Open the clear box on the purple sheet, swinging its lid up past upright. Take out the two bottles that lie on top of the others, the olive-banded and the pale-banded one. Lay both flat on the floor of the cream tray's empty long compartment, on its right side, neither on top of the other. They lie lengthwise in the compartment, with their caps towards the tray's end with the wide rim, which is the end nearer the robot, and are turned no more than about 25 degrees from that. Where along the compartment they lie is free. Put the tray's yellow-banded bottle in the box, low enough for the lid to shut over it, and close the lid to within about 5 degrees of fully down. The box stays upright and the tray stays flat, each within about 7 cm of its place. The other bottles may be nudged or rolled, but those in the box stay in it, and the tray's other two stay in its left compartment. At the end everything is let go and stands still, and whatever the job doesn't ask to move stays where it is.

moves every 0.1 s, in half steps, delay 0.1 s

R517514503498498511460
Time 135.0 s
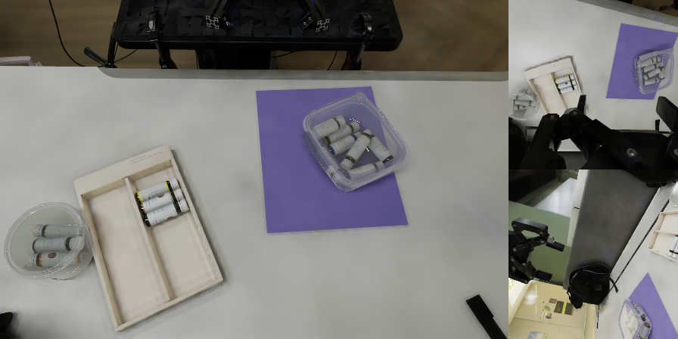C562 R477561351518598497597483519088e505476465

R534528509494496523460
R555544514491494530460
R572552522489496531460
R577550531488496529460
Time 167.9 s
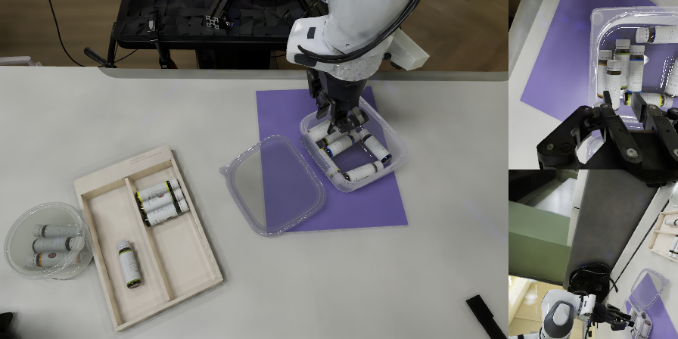C562 R538639347502600507552505415032e523485415

hold
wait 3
R501518502
R502530503
R502540503500500500500
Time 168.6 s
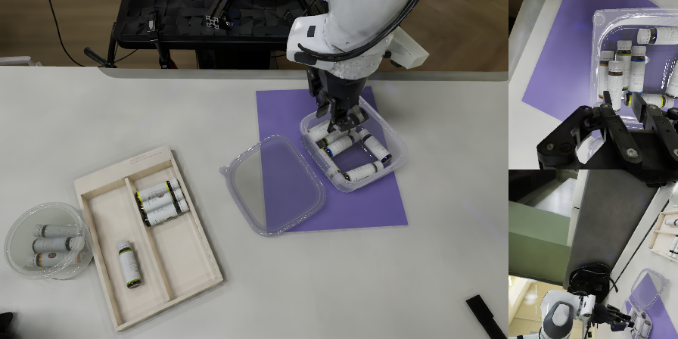C562 R538639347502600508553505415032e523485416

R504546502
R505550497
R506548494
R505540490
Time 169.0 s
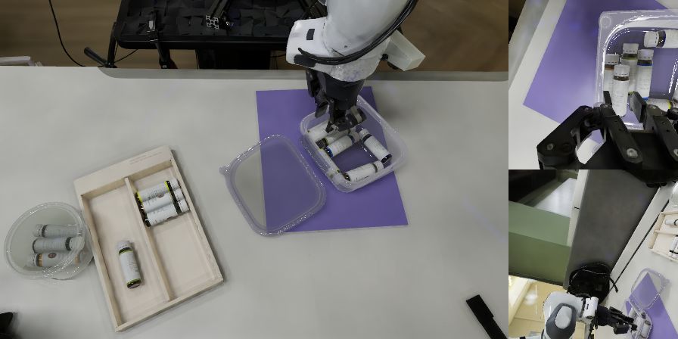C562 R538642349502600509553506415032e523486414

R505538490
R503538491
R503544493
R503544493
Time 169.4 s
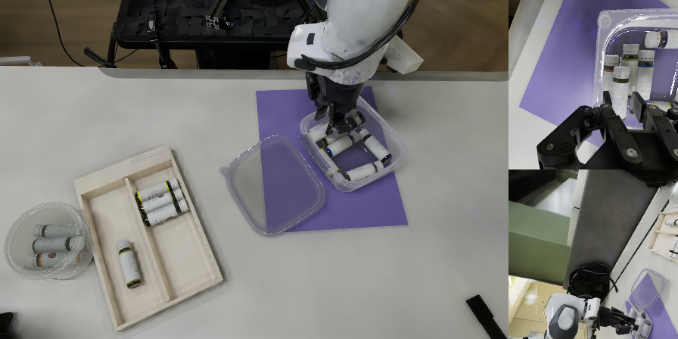C562 R538644349502600508553506416032e524487413

R501542494
R501536494
R501534494
R501530494
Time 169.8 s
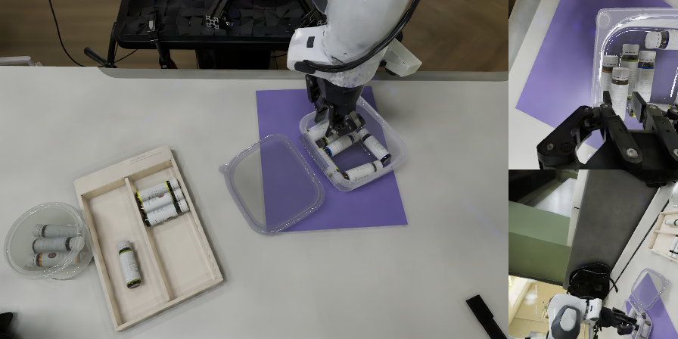C562 R538646349502600507554505416032e524488411

R503528493
R503526493
R502520492
R502510492
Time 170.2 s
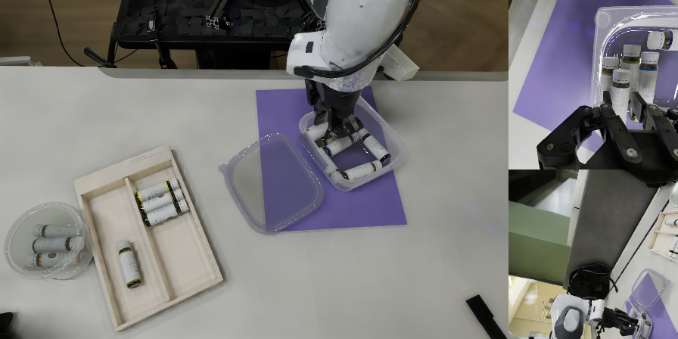C562 R538649349502600508553506415032e525489409

R501500490
R498496494
R498494497
R497494499
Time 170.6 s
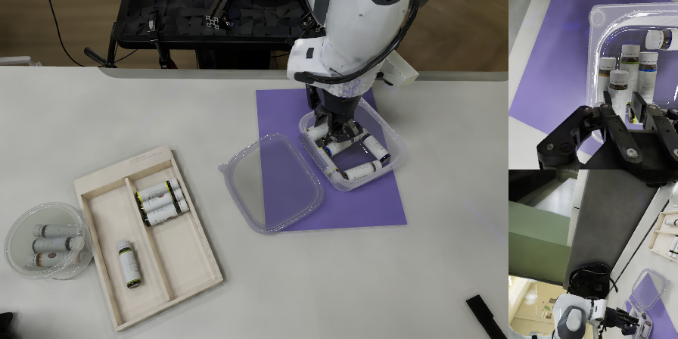C562 R539650348502600508552506415032e526490408

R497494499
R499494498
R500494500
R500494500
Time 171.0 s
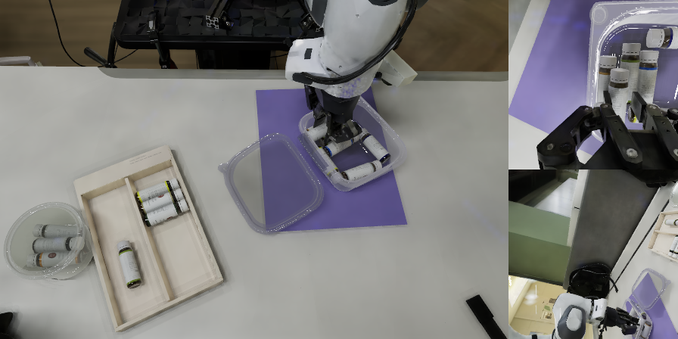C562 R538650348502600508553506415032e525490408

R503494501
R503494501
R503494501
R501494502
R500494500500502500468
R500494500500502500468
R500496500500502500470
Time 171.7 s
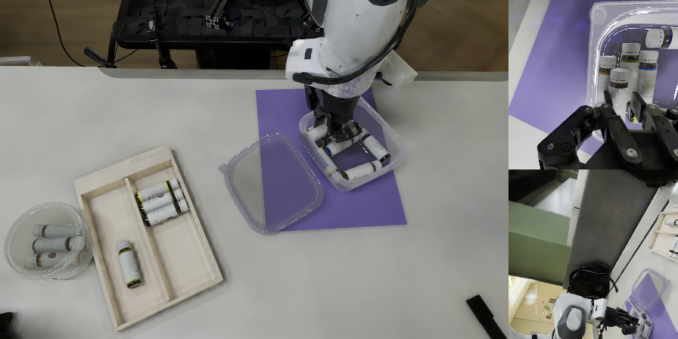C562 R539650348502600507553505415027e525490408

R499502506503502501478
R499502506503502501478
R499502506503500501478
R499502506
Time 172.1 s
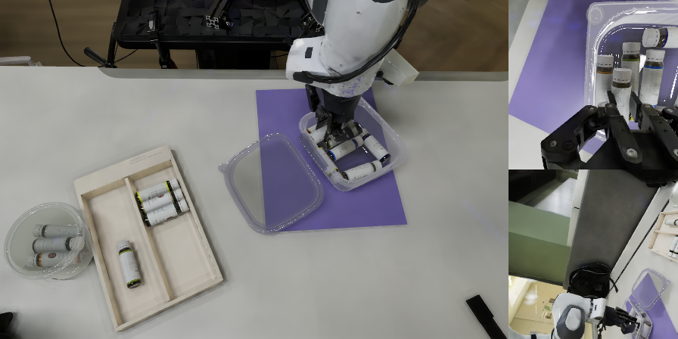C562 R539649348503600507552505415023e525490408

R499502506
hold
hold
R504488499
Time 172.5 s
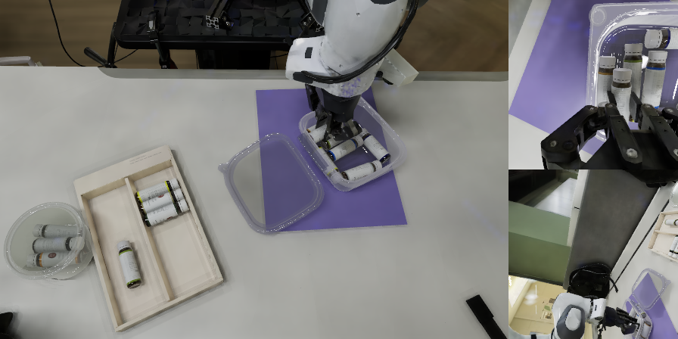C562 R539649348503600508552506415023e525490408

R509474499
R517458496
R526442495
R526418495498498501490
R523402495497494502490
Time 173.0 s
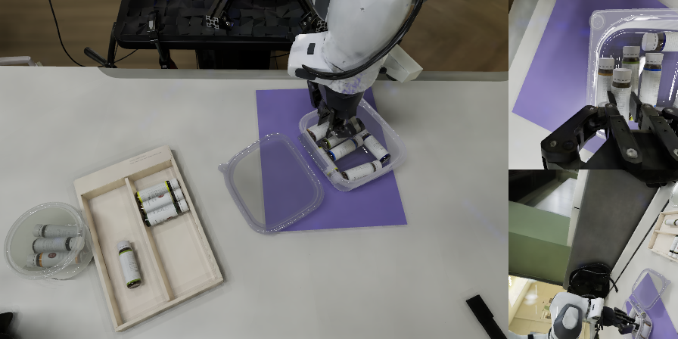C562 R540646348503600509553506415023e524488411

R493384490497478507490
R463372484498464511490
R431400476499460513490
R412434467498460511490
